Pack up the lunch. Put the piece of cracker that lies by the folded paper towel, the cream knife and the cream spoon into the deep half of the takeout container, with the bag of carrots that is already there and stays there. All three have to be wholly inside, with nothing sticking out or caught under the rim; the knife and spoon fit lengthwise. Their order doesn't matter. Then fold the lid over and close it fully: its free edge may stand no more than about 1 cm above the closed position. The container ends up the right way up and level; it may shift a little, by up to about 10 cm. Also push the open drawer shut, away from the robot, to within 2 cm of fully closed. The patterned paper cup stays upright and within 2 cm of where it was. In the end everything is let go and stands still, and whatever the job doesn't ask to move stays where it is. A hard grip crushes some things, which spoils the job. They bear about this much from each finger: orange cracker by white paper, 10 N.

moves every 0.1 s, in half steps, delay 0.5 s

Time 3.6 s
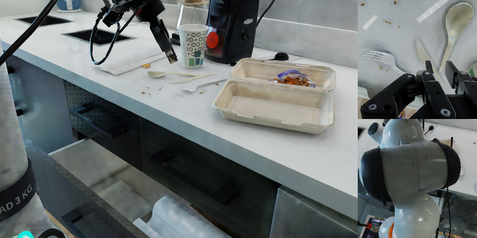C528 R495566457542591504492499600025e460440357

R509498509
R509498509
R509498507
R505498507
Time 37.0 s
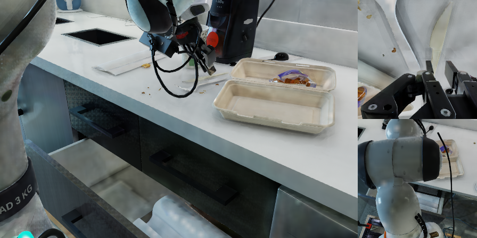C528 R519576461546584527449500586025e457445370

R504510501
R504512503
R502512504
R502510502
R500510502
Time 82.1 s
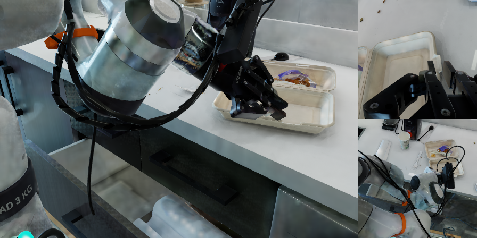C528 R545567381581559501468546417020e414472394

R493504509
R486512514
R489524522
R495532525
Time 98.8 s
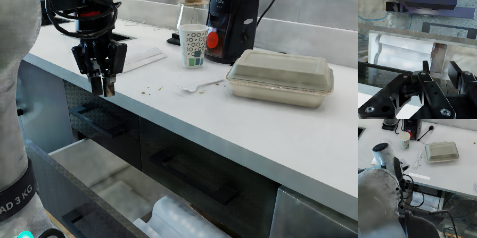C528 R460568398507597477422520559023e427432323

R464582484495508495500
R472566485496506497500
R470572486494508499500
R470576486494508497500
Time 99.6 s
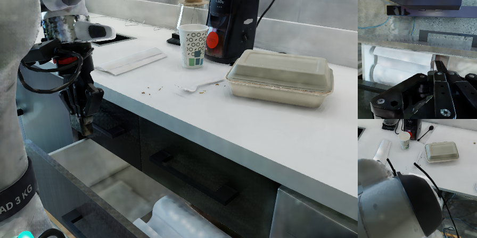C528 R451587394513596474426527562000e434432339

R468588498494510497500
R474572499494510501500
R476580501494508501500
R480586504498506500500
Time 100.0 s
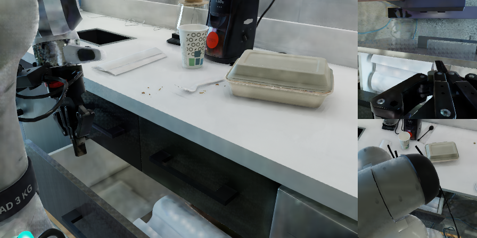C528 R446599390515595471429531563000e442435352

R485592506
R487602506498502498500
R493608509
R498606512500502498500
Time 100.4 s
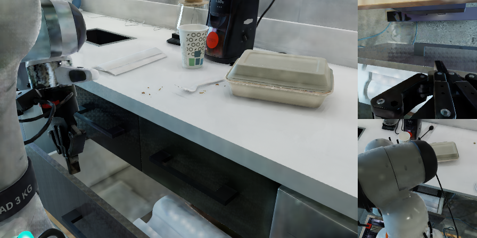C528 R443607388517594470431533565000e449440364

R500606514
R502606514502502498500
R502598516
R502590518
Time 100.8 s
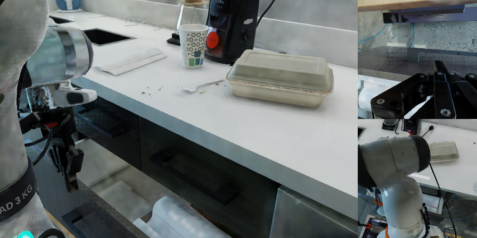C528 R441619388517594470432533565000e453450377

R502582518
R504578520
R513552527503494496500
R520528534507490493500
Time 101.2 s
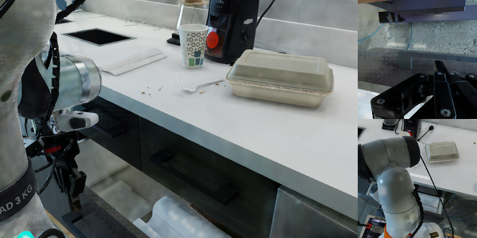C528 R441633388518594470432534566000e453462390

R525502541511486491500
R526482545513486490500
R528470547513484490500
R528462547515484488500
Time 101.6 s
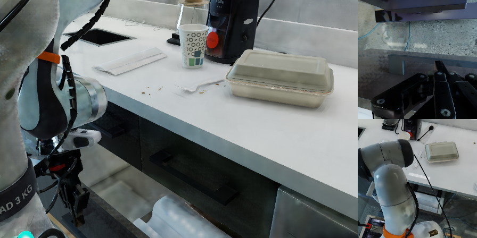C528 R441644388518593469433535565000e451473398

R532460548515484488500
R539458552516482486500
R553460566520476479500
R567462580523470475500
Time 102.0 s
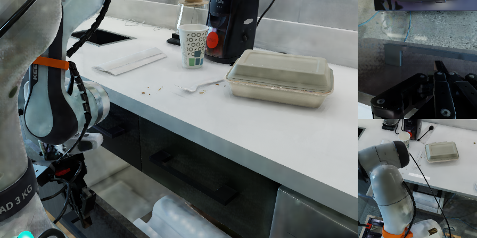C528 R445646391524594474430535562000e448475400

R580468593526466468500
R590474606528464464500
R597478617529462460500
R600480620531460456500
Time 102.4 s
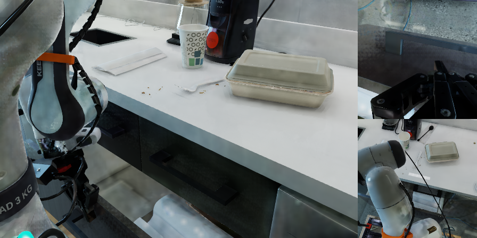C528 R447644394529594481426535557000e444473399

R594484619529464458500
R584488610526468463500
R562490589521478471500
R550494576517482476500
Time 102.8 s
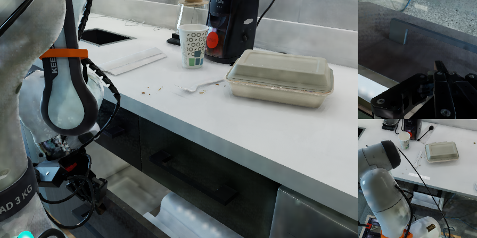C528 R453643400539592494420537547000e439472398

R540496561514484480500
R532500548510484483500
R525502537508488487500
R522502533508490487500
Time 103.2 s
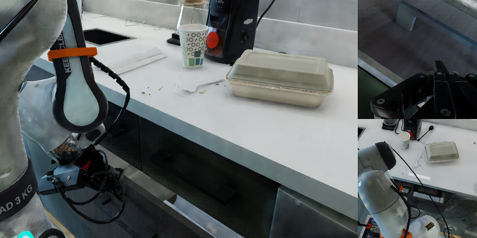C528 R464641411554583512420547537000e435473399

R520500534508492487500
R523498535508492487500
R525498541508492487500
R530496543510492487500
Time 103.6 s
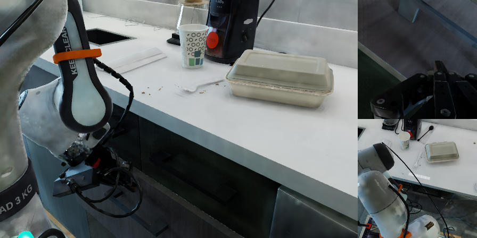C528 R470641418560577521421552533000e433475400

R530496545510492487500
R528496543509494489500
R525496539507496491500
R521494536507498493500
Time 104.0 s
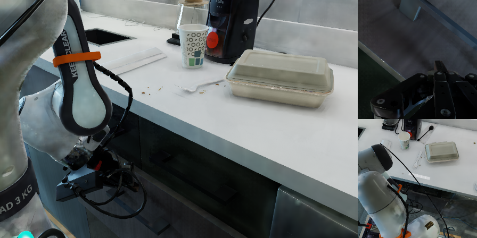C528 R471641419561575525422554531000e432477401

R516494530507498493500
R514494529505498493500
R513494527505498493500
R511494527505498493500
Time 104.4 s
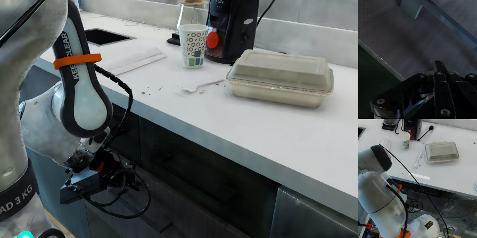C528 R473642421563573528422556529000e431478401

R509494523505500495500
R506494519
R504494516
R501496510
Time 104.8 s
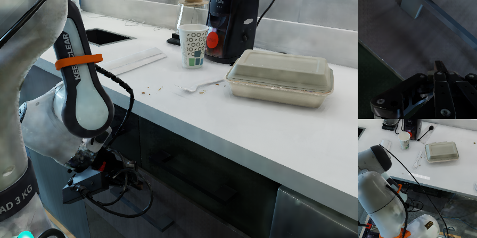C528 R473642421563572528423556529000e431479401

R501496506
R501496506
R484492488497510508500
R466486470492518519500
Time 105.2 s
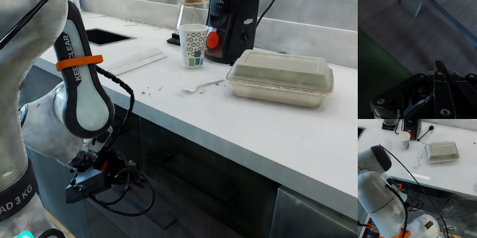C528 R475641423565570530424557530000e431479402

R450476452488528530540
R435464432482536536540
R429442418479538539540
R424424409476538537540
R429416414478532535537
R434414422482528531527
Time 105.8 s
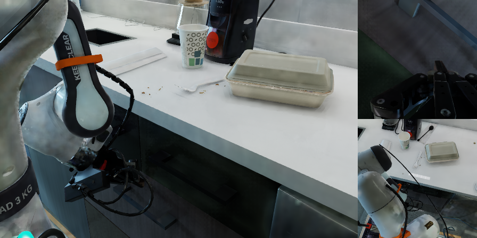C528 R472641423563573526423554534003e432477401

R452434438487518524517
R465454450490510517508
R475474461492504513500
R478486467491504509500
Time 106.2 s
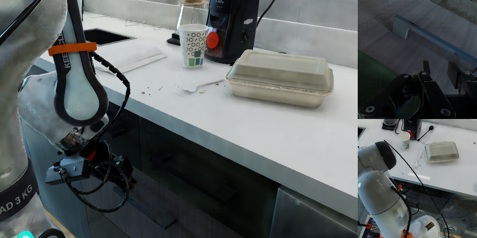C528 R465637416555583511422546543037e435470397

R476490471493502509500
R476492473493502509500
R481490478495502509500
R490490485
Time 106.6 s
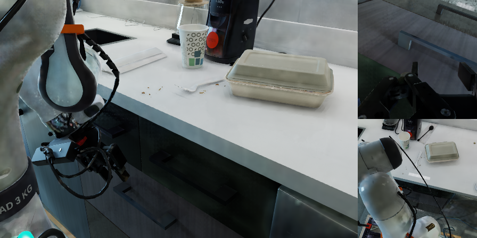C528 R461629411549587504423541548060e438461391

R497492494
R500496498
hold
hold
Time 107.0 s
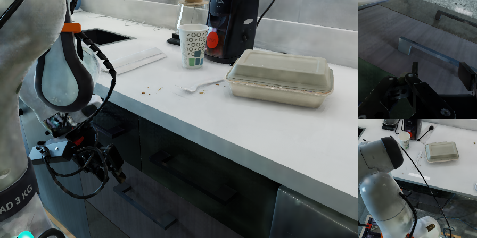C528 R459628408547588501422541548060e439460390

R498504502
R500504502
R500504502
R500504502
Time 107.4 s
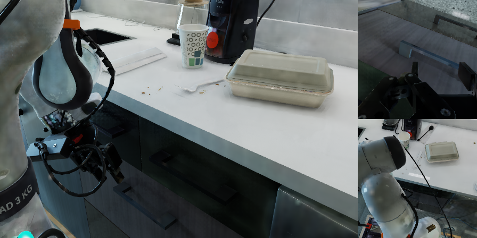C528 R458627407545589500422539548060e440458388

R500504502
R500504502
R500504502
R500504502
R500504502
R500504502
R500504502
R500504502
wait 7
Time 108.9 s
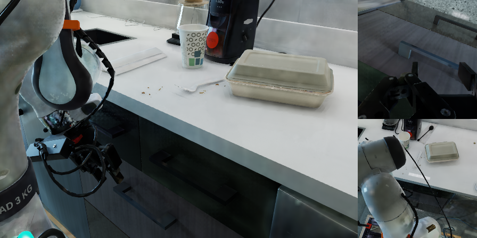C528 R458627407545589500422539548060e440458388

hold
hold
hold
hold
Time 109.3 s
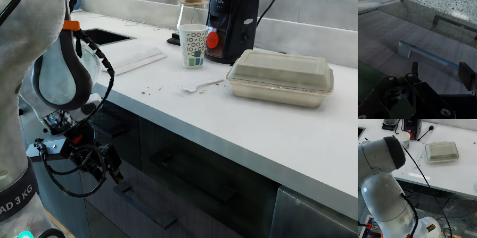C528 R458627407545589500421539548060e440458389

hold
hold
hold
hold
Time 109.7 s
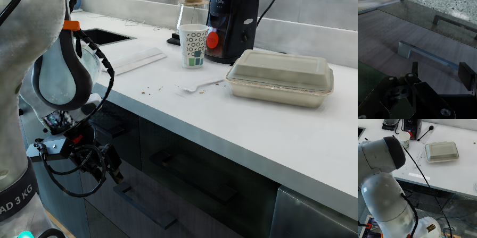C528 R458627407545589500421539548060e440458389

hold
hold
hold
hold
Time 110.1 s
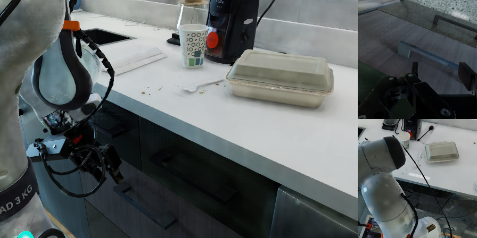C528 R458627407545589500421539548060e440458389

done
